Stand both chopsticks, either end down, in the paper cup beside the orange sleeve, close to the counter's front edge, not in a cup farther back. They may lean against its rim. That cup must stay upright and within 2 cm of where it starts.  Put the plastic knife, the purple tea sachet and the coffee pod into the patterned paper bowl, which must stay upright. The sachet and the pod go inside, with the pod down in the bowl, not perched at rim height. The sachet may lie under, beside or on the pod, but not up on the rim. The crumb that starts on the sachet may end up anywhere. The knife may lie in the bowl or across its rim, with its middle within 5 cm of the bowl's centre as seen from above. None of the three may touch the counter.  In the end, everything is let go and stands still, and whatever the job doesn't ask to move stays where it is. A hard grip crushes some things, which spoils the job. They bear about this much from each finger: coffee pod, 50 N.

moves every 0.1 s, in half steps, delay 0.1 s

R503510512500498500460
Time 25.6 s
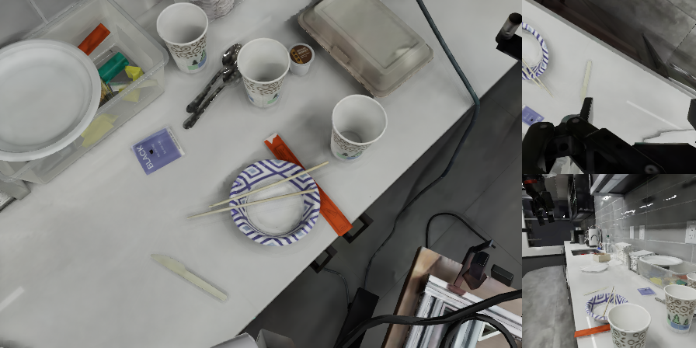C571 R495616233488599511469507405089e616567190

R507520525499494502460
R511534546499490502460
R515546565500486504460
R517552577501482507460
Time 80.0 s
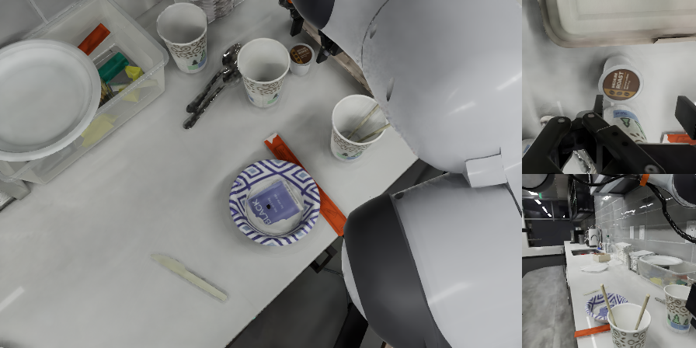C571 R520674368487598485560496420070e541576263

R477512518506494507500
R480510515505494504500
R486508512503496503500
R492504508
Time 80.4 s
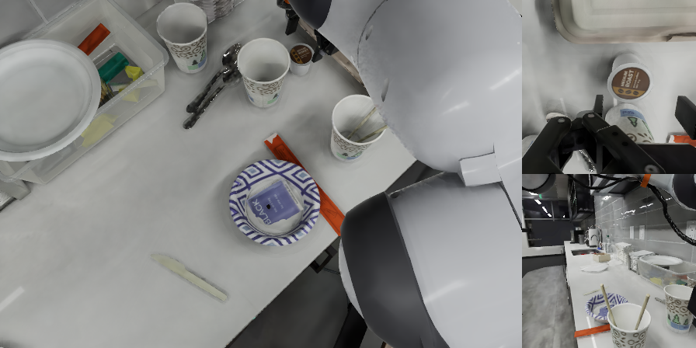C571 R518676370484598486561499421070e540577264

R498500506
hold
hold
hold
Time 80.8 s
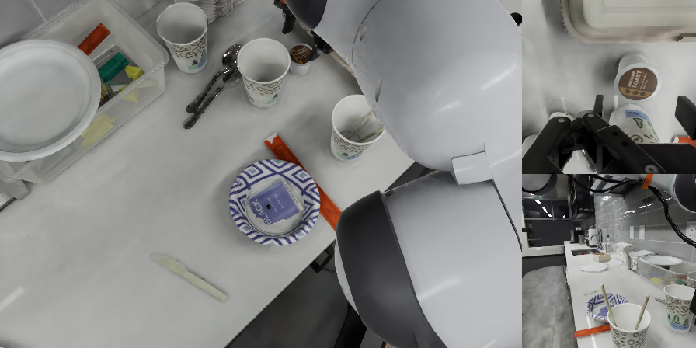C571 R517676371484598487562500421070e540578264

hold
R502500496
R502500496
R500500496
R500500496
R500500496
R500514496
R502528496
R502548496
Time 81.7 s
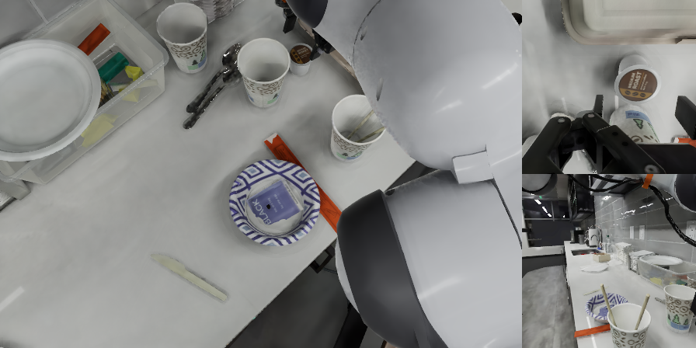C571 R517677371484598487562500421070e540578265

R502564496
R503564499
R502558501
R499536502
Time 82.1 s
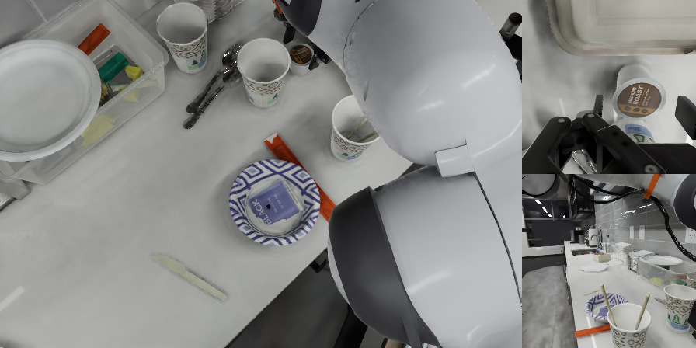C571 R518685370484598486562498421070e539580266

R499518502
R497506501
hold
R497500501504500502460
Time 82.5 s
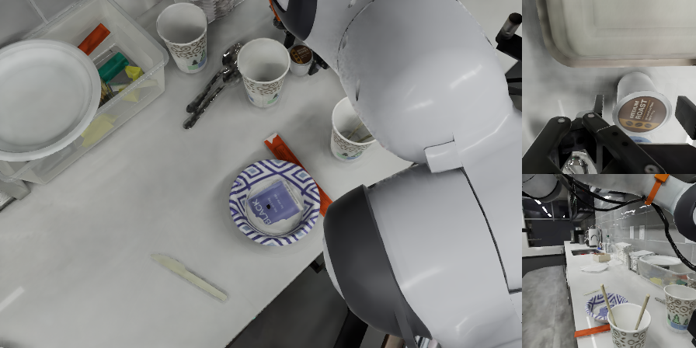C571 R518688370484598486562498421070e538582267

R497500501504500502460
R499500497502500501460
R500498496502500501460
R501496494500500500460
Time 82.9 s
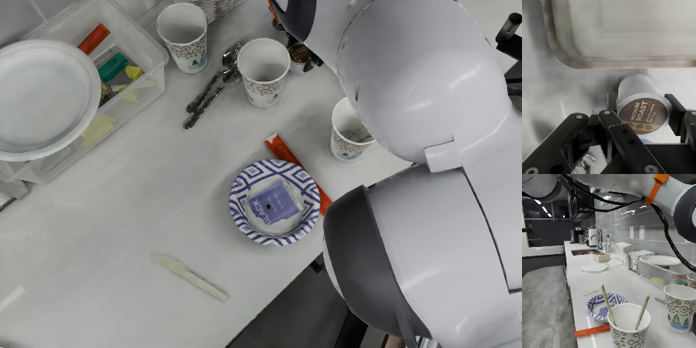C571 R517688371484598487562499421044e538582267

R501496494499500502460
R501496494499500502460
R502496496500500500460
hold
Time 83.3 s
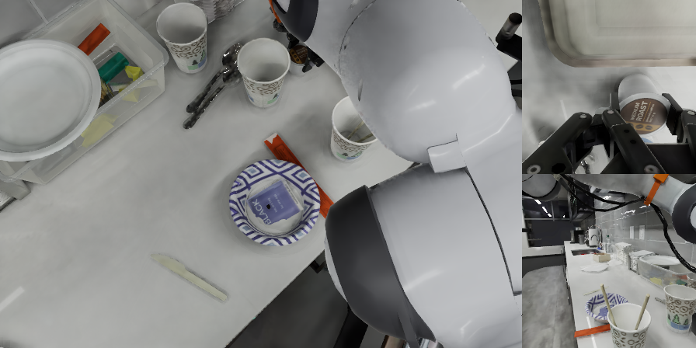C571 R518688370484598487562500421044e539581267

hold
hold
hold
R500488500
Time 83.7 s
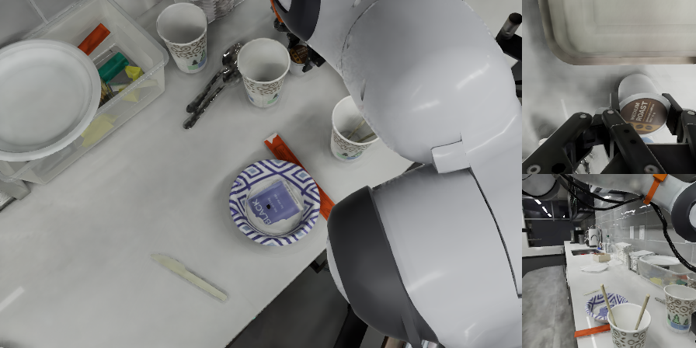C571 R517687370483598487562500421044e539580266

R500474500
R500436500
R503402499
R502378494
R502364494
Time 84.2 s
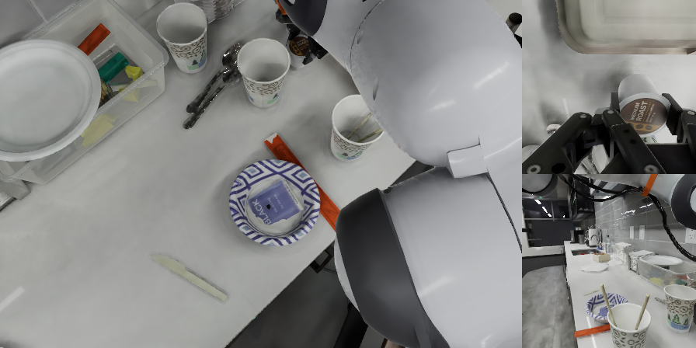C571 R517677371482598489563502422044e541577264

R504402495495504496490
R508444497495506496490
R510482498493506495490
R510504498492504492490
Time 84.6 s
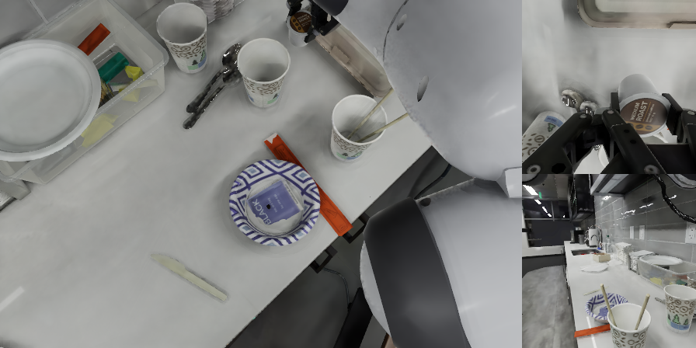C571 R516664371481598490563504423044e543573261

R509508500492504492490
R506508501494504493490
R505506504496504494490
R503504508498502495490
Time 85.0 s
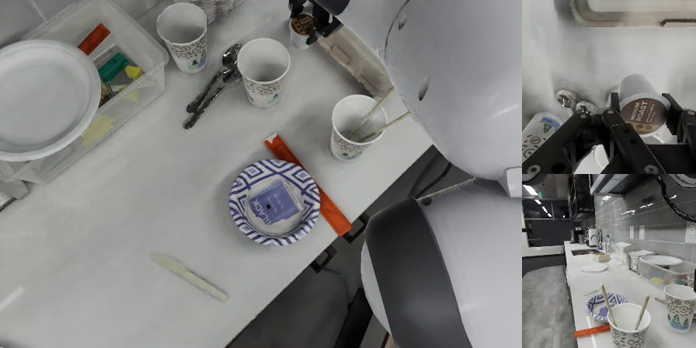C571 R517665369482598487562501422044e543573262

R503500508
R501500507
hold
hold
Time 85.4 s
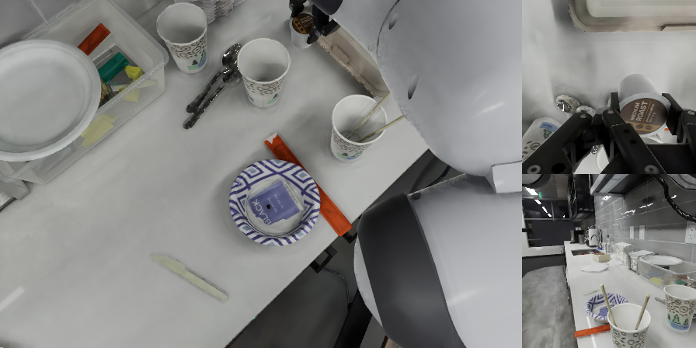C571 R518665371484598487562500421044e543574263

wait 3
R500498496
R500498496
R500498496
R500498496
R500498496
R504486486
R508474475500502500490
R517454455499504502490
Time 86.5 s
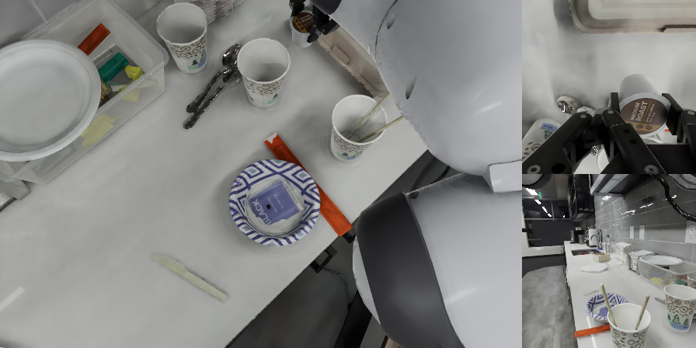C571 R518665371485598487562500421044e543573262

R521440437
R519434417499506502490
R514436403498508504490
R502454390498510504490
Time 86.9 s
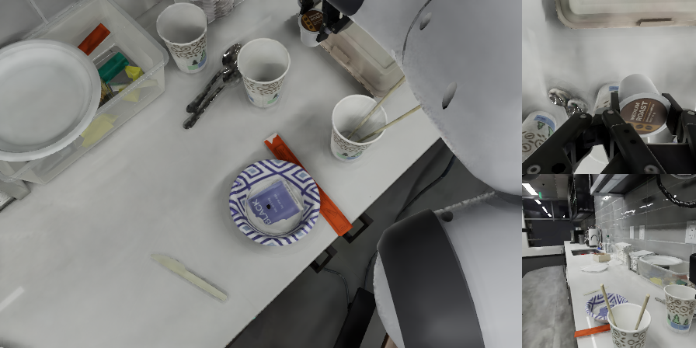C571 R521656364485598487560499420044e546567255

R494470384500510504490
R482492385503510503490
R474506389505510504490
R469518391505510504490
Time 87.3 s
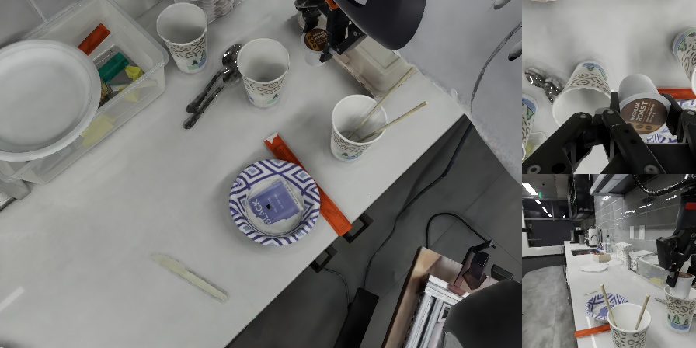C571 R520652349485598486556497417044e552559244

R468524392505510504490
R467526396505510504490
R468528399505508504490
R468528399507508505490
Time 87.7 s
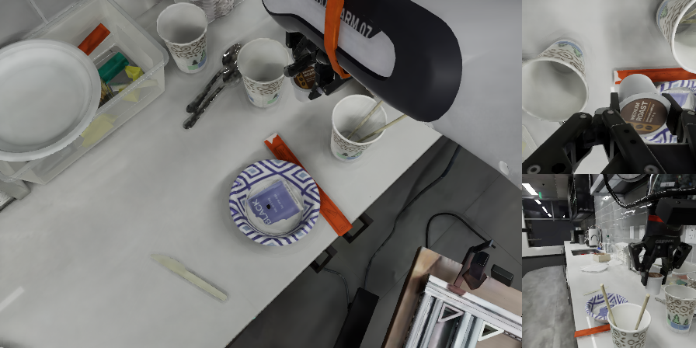C571 R515656335485598486553496415044e558554235

R469530401507510505490
R470532402507510505490
R472532403507510505490
R475536406507510505490
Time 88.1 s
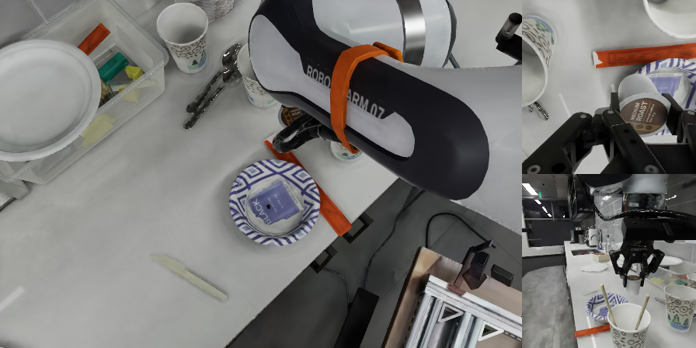C571 R511662322484598487549496413044e564551228

R475536406507510505490
R477546416507510505490
R481552428507508505490
R487542451507506503490
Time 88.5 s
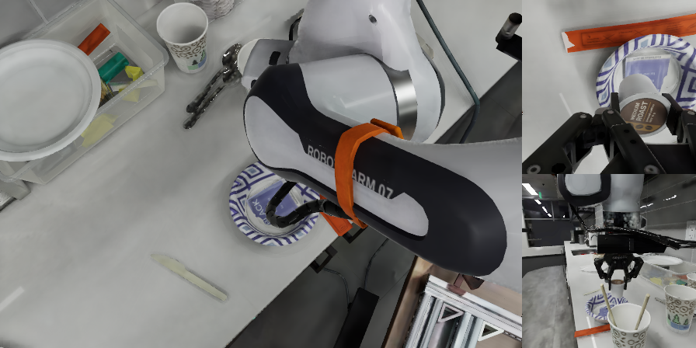C571 R508669309483598488546497411044e569550224

R493544471507504503490
R494540484507504503490
R494540493505504504490
R493538497505504504490
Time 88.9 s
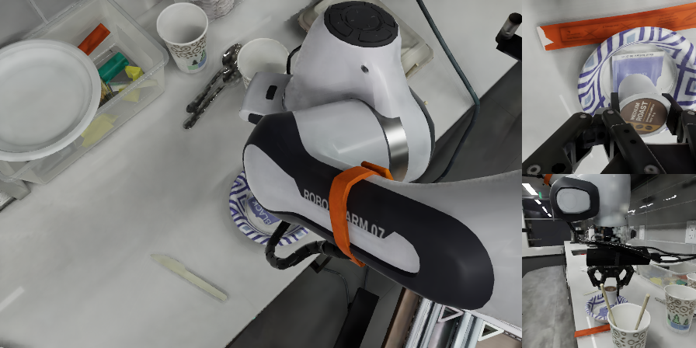C571 R508675305483598489545497411044e569550223

R491532500505504504490
R491530505505502504490
R491528507
R492526508
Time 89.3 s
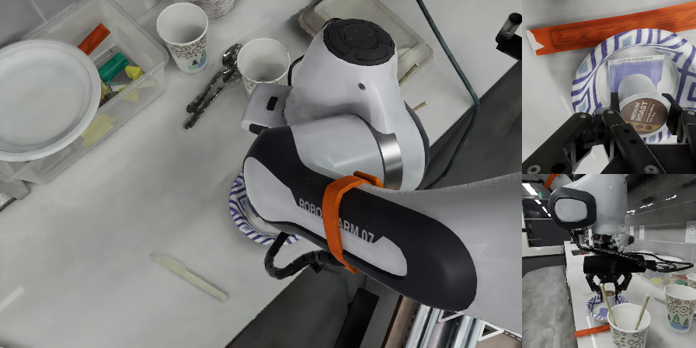C571 R507679304483598489543497410044e568550224

R492526508505498504490
R494528508505498504490
R494526508505498504490
R494520508505498504490
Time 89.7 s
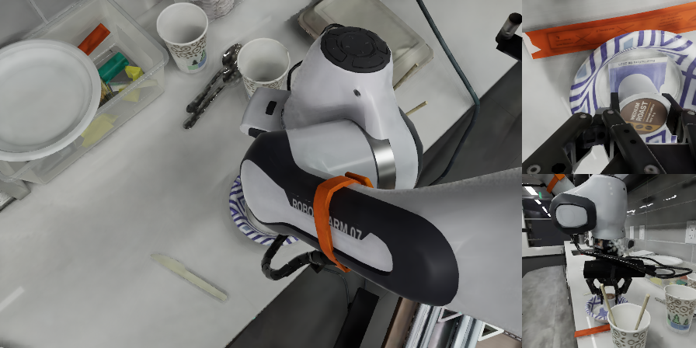C571 R507681304483598489543497410044e566551225

R494514508505498504490
R494508508505498504490
R494506508505498504490
R497506507
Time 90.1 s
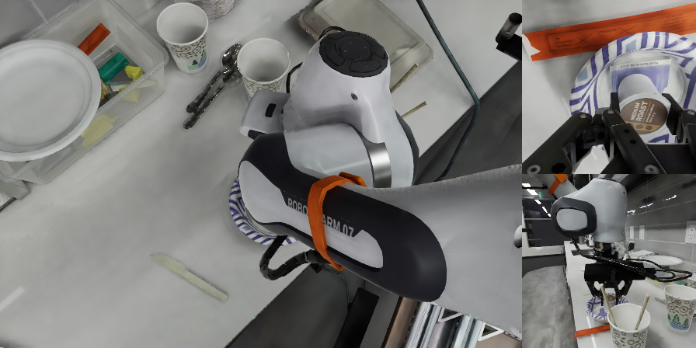C571 R507683305483598490543499410044e565551226

R498504504
hold
hold
hold
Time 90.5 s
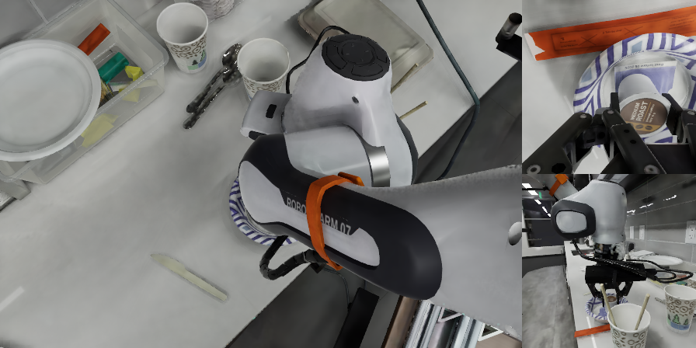C571 R506683305482598491544500410044e564551226

hold
R500500500500500500520
R500500500500500500520
R500500500500500500520
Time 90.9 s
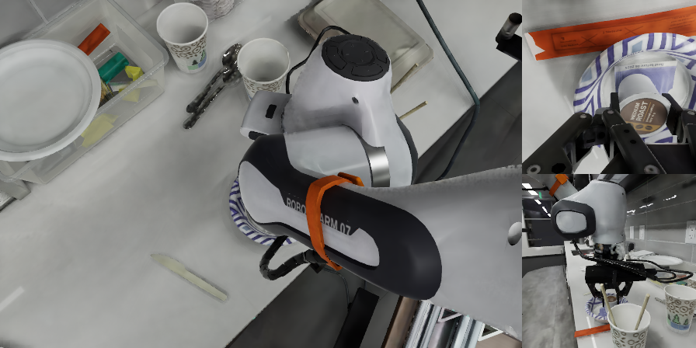C571 R506683305482598491544500410050e564551226

R500500500500500500514
R500500500500500500505
hold
hold
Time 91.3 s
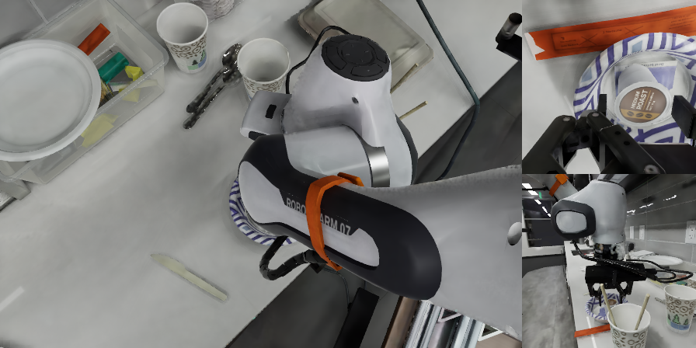C571 R506683305482598491544500410065e565551225

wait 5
R500484500
R500470500
R499444497
R498418495500502500500
R487422475500518496500
R474436454499532493500
R462462436500542489500
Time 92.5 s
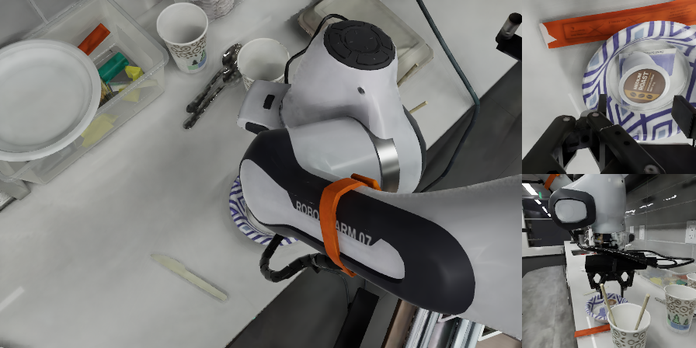C571 R503675305480598494539502408065e569550222

R459484423499548487500
R460498422500552485500
R460504426502554486500
R462508431504554486500
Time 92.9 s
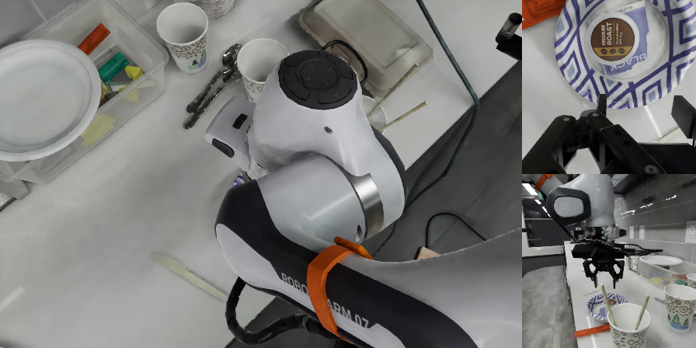C571 R495674293485599496517498402065e571550218

R462508436504556486500
R462510438504556486500
R461510439504556486500
R460512441504556486500
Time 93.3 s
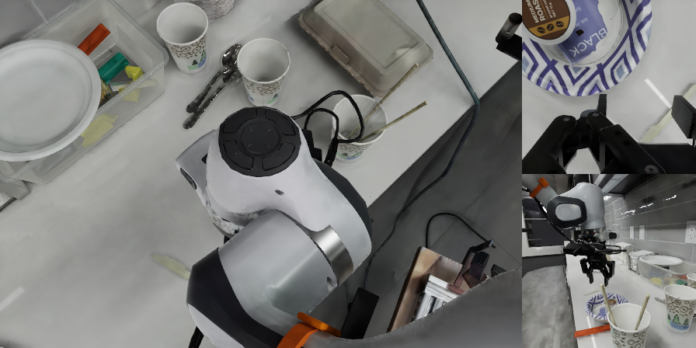C571 R487676283490599498492498400065e569549215

R462514447504552486500
R474514465503540488500
R480514472502536490500
R481514479500532489500
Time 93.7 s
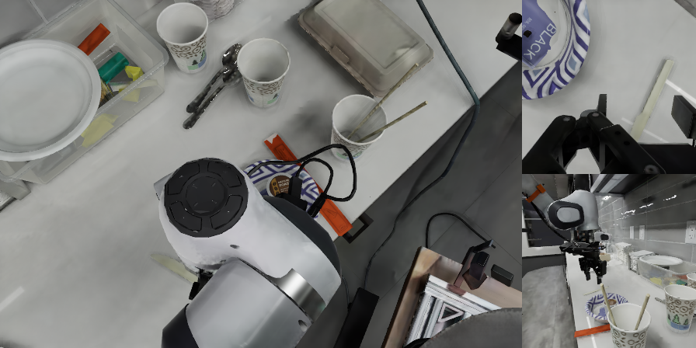C571 R481678274494600500471498404065e566549214

R479512482502530490500
R479510484502526490500
R481506488502522490500
R484504491501518492500
